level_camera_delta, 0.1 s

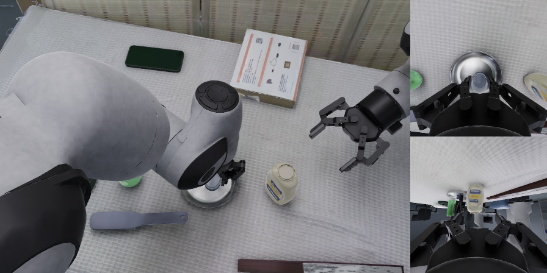R 251 731 369, -75 43 -50, 56 2 -83, 85. L 17 839 356, -1 100 0, 99 1 -11, 40. Camera 867, 0 87 48, 100 0 0

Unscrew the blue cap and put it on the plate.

R505507503497500499500 L499500498500500500460
